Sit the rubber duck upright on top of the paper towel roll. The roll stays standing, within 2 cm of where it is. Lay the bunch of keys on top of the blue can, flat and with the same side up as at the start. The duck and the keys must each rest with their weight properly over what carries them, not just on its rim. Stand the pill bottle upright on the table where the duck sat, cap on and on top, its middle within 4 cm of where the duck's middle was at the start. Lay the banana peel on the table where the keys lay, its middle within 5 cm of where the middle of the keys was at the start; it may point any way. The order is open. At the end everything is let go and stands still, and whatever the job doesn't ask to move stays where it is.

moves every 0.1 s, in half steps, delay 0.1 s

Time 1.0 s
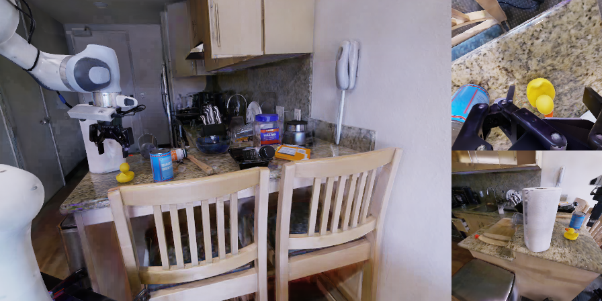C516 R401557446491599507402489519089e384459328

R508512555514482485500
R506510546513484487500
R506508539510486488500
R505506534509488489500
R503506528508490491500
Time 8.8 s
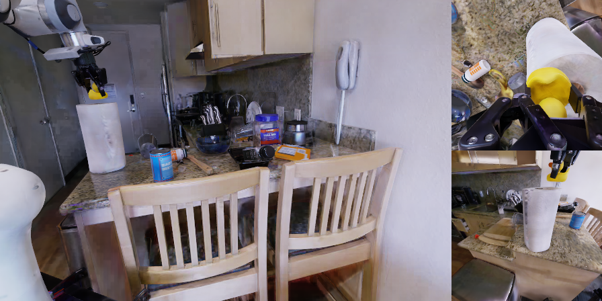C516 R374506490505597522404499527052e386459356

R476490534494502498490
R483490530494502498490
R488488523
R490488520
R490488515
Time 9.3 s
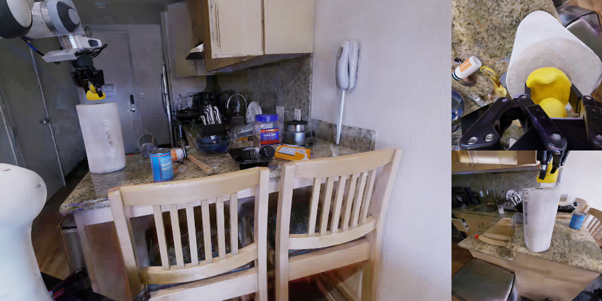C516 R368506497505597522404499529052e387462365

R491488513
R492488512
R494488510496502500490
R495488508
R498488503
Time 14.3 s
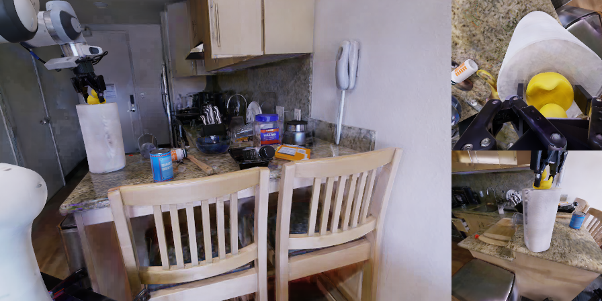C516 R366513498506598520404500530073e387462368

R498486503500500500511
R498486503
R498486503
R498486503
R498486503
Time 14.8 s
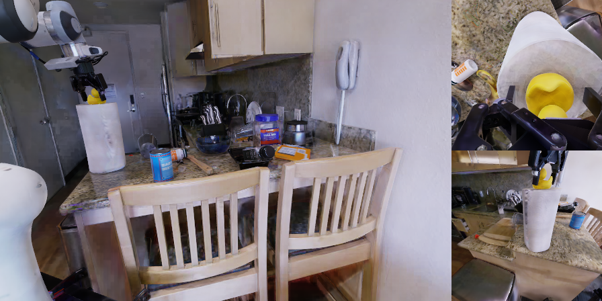C516 R366513498506598520404500529089e387462368

R498488503
R498494503
R498498503
R497502505
R497504505
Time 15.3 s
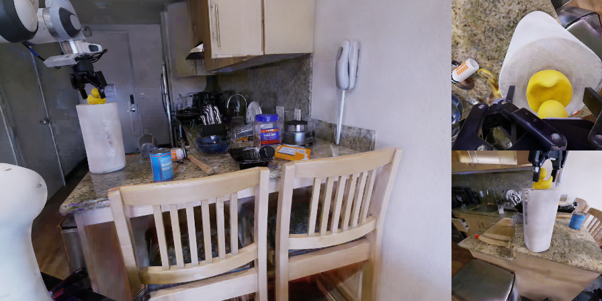C516 R366510498506598520405500530089e387462368

R497504505
R500504504
hold
hold
hold
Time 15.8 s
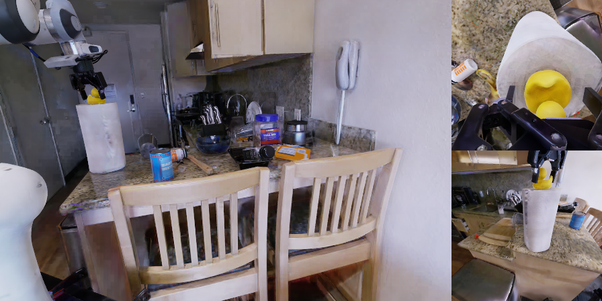C516 R366511498506598520404499529089e387463369

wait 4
R501468498
R501436498504500498500
R506396502507502497500
R512370503508506498500
R538396510503516499500
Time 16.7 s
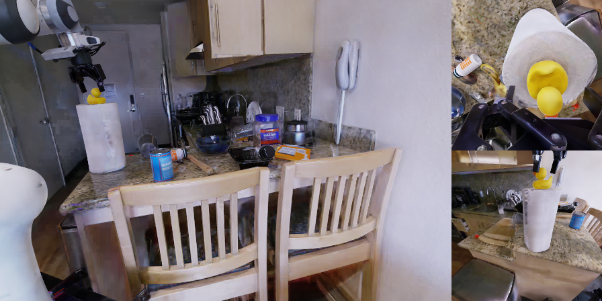C516 R367499498508597522405501530089e387463370

R562432518498524503500
R574468526494528506500
R586500533493532507500
R588516533492534509500
R588522530492536509500
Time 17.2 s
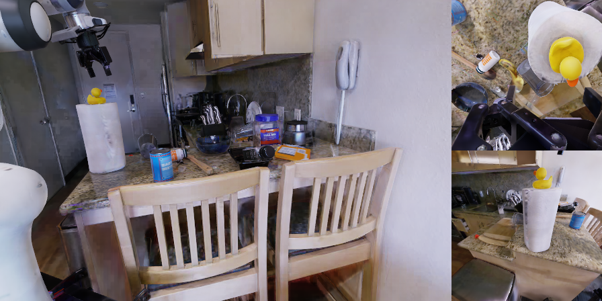C516 R379490499510598519410501543089e389465375

R584530525489534510500
R580536523491534511500
R579542522491532511500
R553532517495524508500
R545538515494522510500
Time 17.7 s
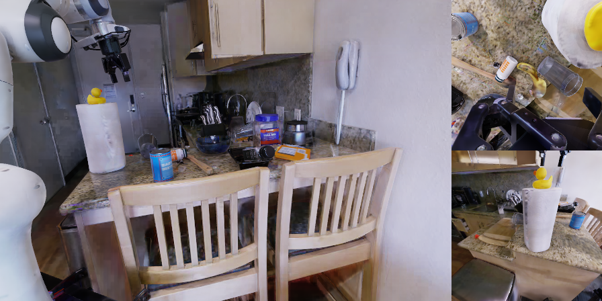C516 R396497502510599510420502560089e393470383

R542546513494522513500
R550556511492526516500
R538544510494520513500
R538550510493520515500
R534556510495520516500
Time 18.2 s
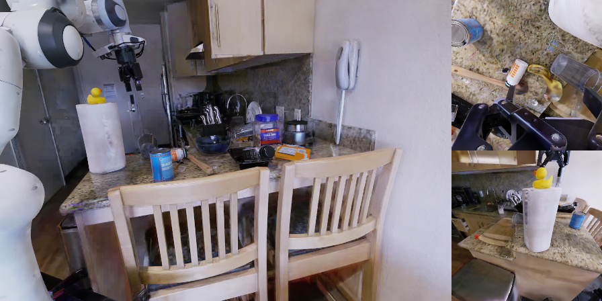C516 R407507504507600503429503571089e397473388

R538566510494522517500
R530550509496516514500
R532558509496518514500
R533562512498520515500
R537572512498522515500
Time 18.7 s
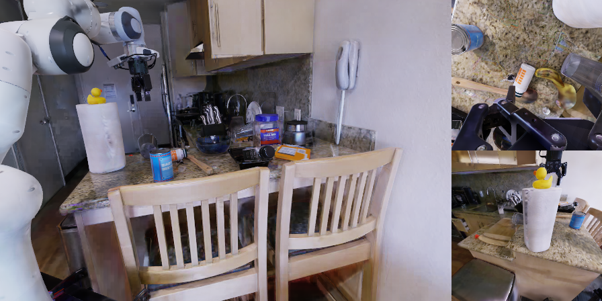C516 R414517505501600497436503576089e401476392

R530556512499518513500
R532562513500518514500
R535566515500520514500
R541574517500522514500
R532558513501518513500
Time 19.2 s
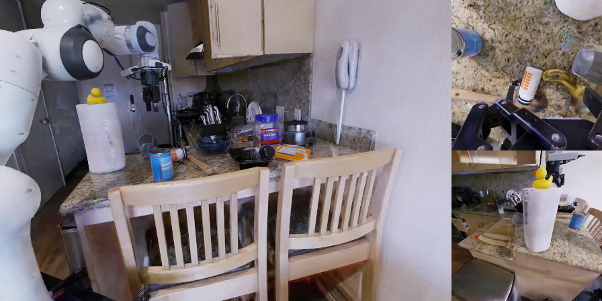C516 R422531506494599492444503583089e405480395

R534562514501518513500
R535564515500520514500
R540572516499524516500
R532558516501520513500
R536560518503520514500
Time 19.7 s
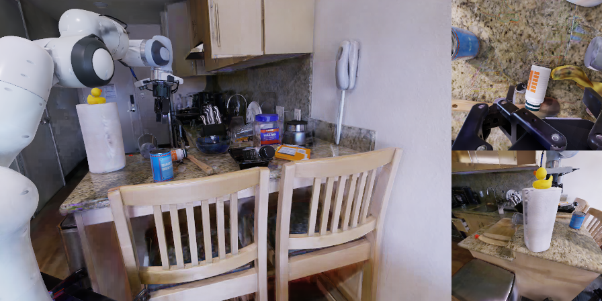C516 R429542506488599489451504587089e409484398

R535558520503520514500
R535556520503522514500
R534552522502520511500
R531544522502518511500
R525536523505516510500
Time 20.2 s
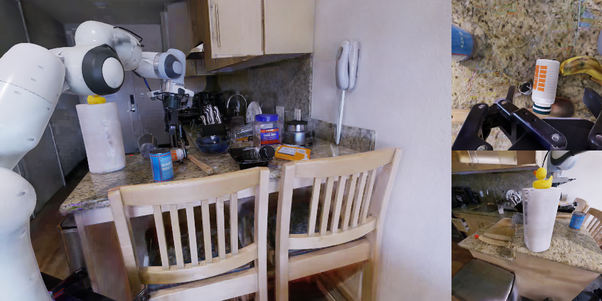C516 R435553506481597487458504591089e414489401

R520526525506516509500
R517520522507514507500
R515514521506512506500
R513512520506512506500
R513512520506512506500
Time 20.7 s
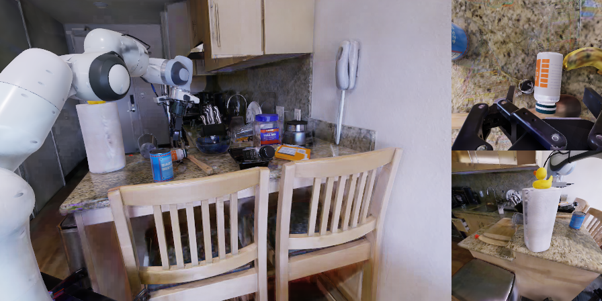C516 R438559507477597487462503593089e416492402

R514514519506512506500
R513512518506512506500
R511506516506510506500
R508502517507508504500
R505498518505508503500
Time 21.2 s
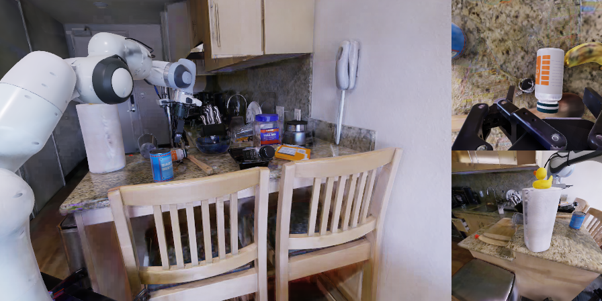C516 R440561508475596487464503593089e417494403

R504498517505508503500
R503498514505508503500
R504498512505506503500
R504500509
R501500506
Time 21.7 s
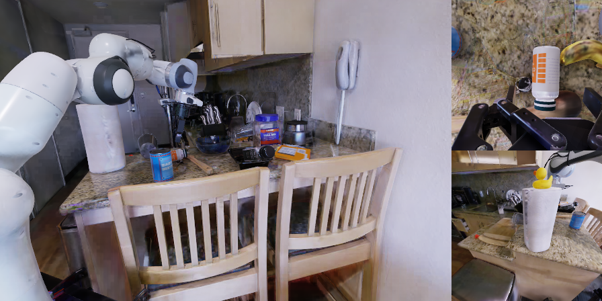C516 R440561509474596490467501594089e418494404

hold
hold
hold
hold
R499508497500500500480
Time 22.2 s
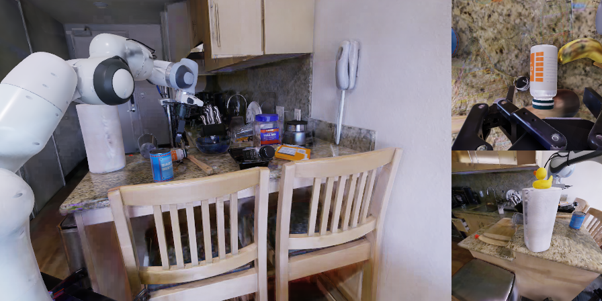C516 R441561510473596491468500595089e418495404

R499514497499500502480
R499518497499500502482
R498522496498500503492
R498522496
R498522496
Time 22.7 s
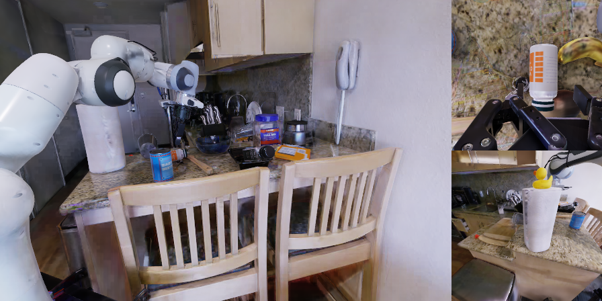C516 R440564510472596491468500595068e418496404

R498520496498498503500
R499520494
R499520494500498504500
R500520496
R500520496500498504500
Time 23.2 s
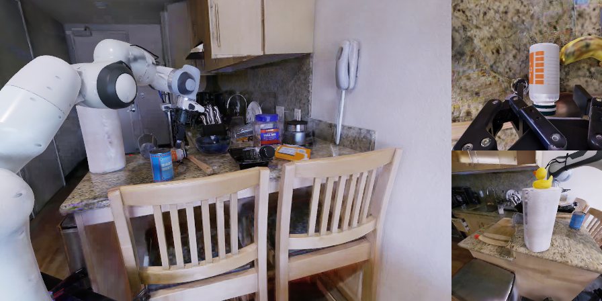C516 R440567510471595490469500595068e419497405

R499520494
R496520495500496504500
R496520495500496504500
R498520496500496504500
R498520496500496504500
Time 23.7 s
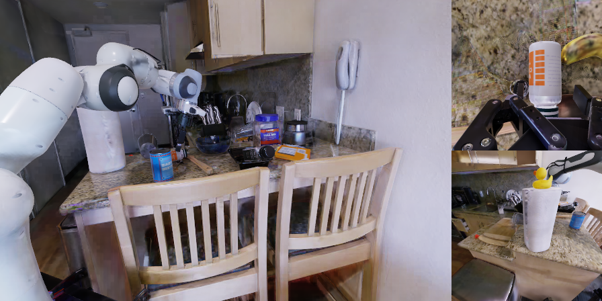C516 R440571510469594489469501595068e420499406

R499518497500496504500
R499518497500494504500
R499518497501494506500
R498518499501494506500
R500518500501494506500
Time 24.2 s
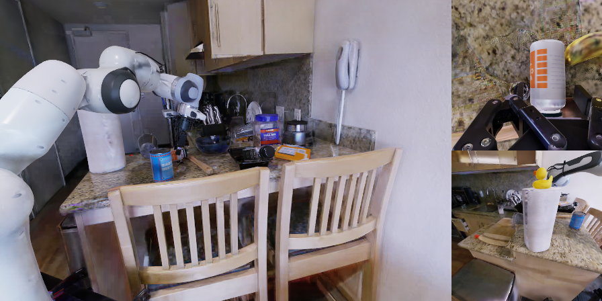C516 R440575510467594488469501595068e420500406

R500518500501496506500
R499518502501496506500
R499516502501496506500
R499510502502494504500
R501504503503494502500
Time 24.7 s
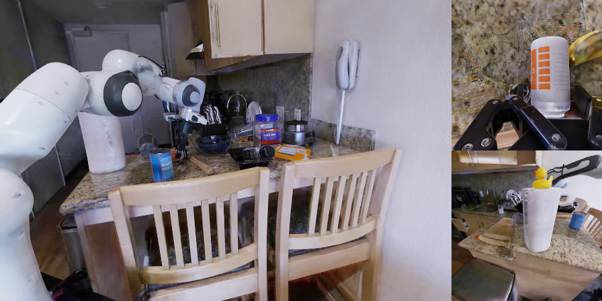C516 R440578510465593487470501595068e421502407

R501500503502494501500
hold
hold
hold
hold
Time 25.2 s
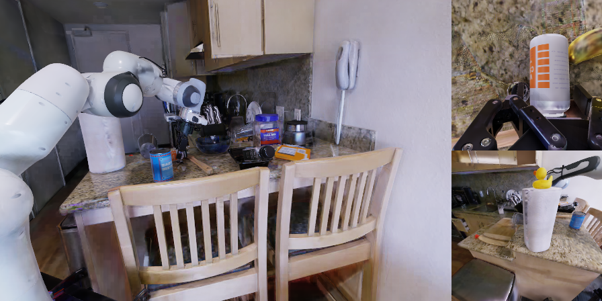C516 R440579510465593488469501595068e421503407

R497498498
R498498496
R499498494
R500498493
R502498494
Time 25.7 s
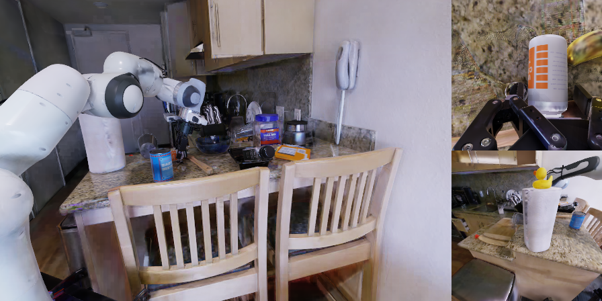C516 R439579511464593488467500594068e421503408

R502500497
hold
hold
hold
hold
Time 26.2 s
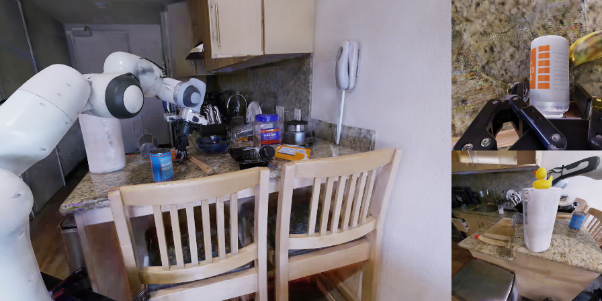C516 R439579510464593487467500594068e421503408

hold
hold
R500500500500500500460
R500500500500500500460
R500500500500500500460
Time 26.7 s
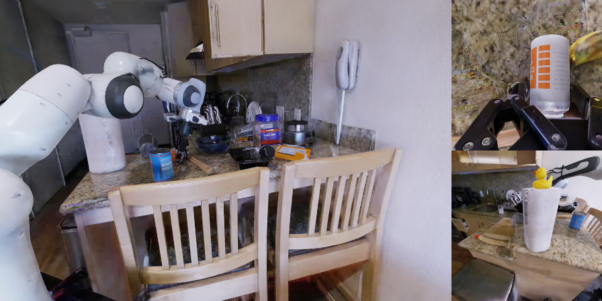C516 R440579510465593487467501594061e421503408

R500500500500500500460
R500500500500500500460
R500500500500500500460
R500500500500500500460
hold
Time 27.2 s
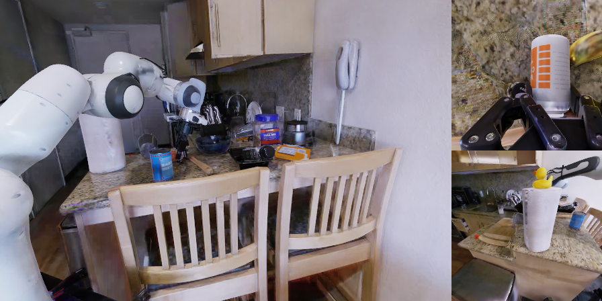C516 R440579510465593487467500594049e421502407

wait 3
R498476496502496497490
R495452492504492490490
R489416481507484481490
R482384469511478471490
R470384450516480460490
R462400433520484454490
R457438411522490450490
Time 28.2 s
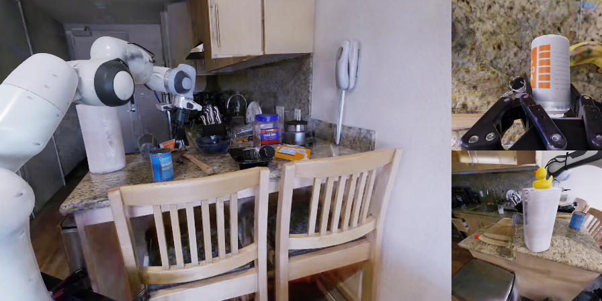C516 R438562511482598492457499590049e414490400

R459472390523494449490
R460498373522500447490
R461520356521504449490
R461532349520506451490
R463526358524506451490
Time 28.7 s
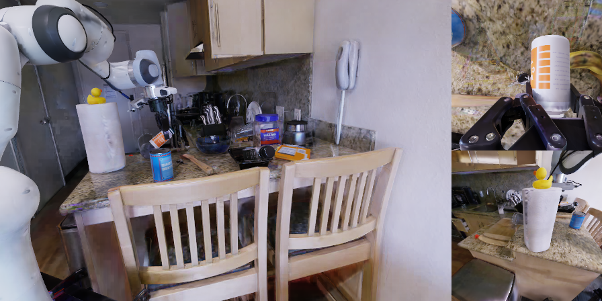C516 R431555503512599506453501588049e402470382

R465510366528504452490
R464500375530502453490
R462496378532502454490
R457494382532500457490
R447494386532498457490
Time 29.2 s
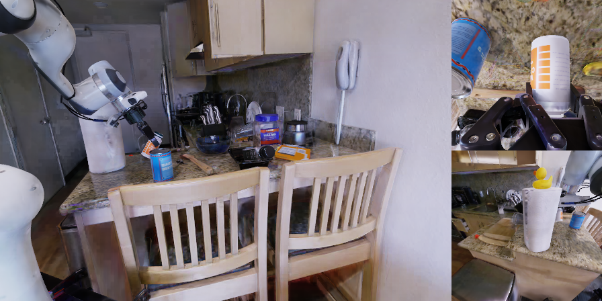C516 R425557487545587519455504589049e391461362

R442494390531498458490
R435492394531496458490
R432490395530496457490
R432492395528498456490
R433494398527498458490
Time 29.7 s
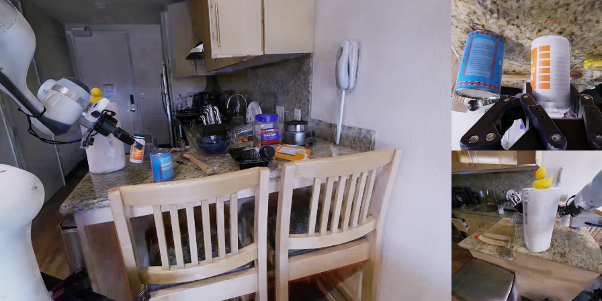C516 R413555474568565535453502588049e384458347

R454498416520498468490
R475522432514498478490
R494538446509500487490
R501552453506502490490
R501556461504502493490
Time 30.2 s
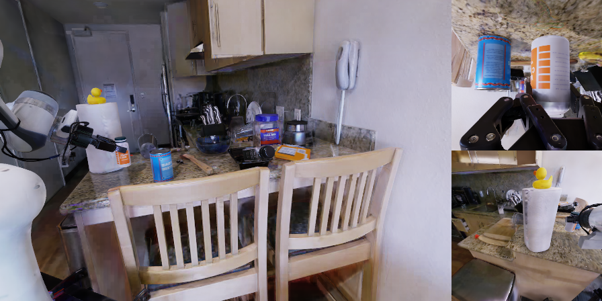C516 R403556465578546543452500588049e379459342

R501556465
R503552469
R507546471
R510542473
R510540473
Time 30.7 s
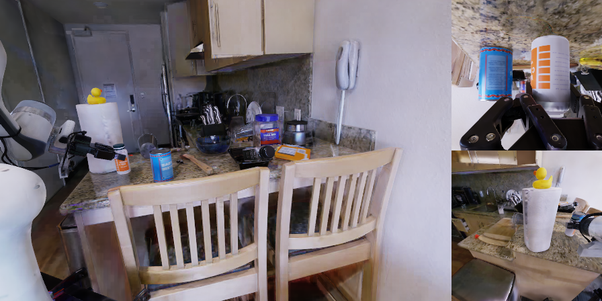C516 R402561464578544544452499588049e379459346

R510540473
R510540473
R510534473
R510528473
R510522473
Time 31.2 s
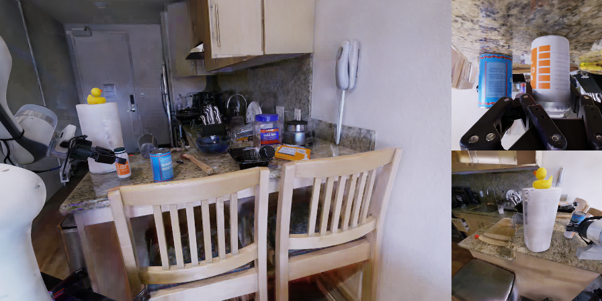C516 R402565464578544544452499588049e380459348

R510520473
R509516475
R507510481
R503504488
R502500494
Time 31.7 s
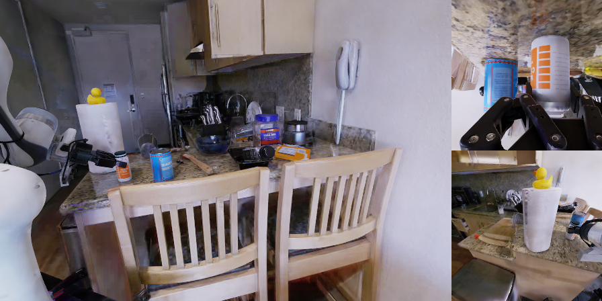C516 R403567461579544543452500588049e380459349

R502500494
R500500496
hold
hold
hold
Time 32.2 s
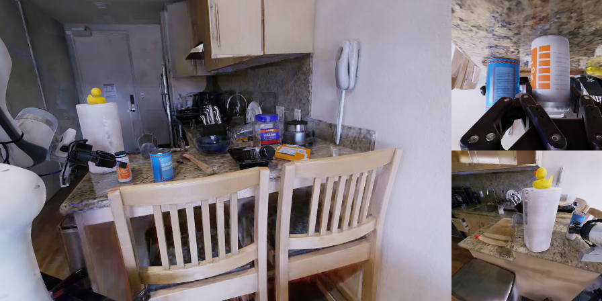C516 R404567460579544543453500588049e380459348

R496500502
R496500502
R496500502
hold
hold
hold
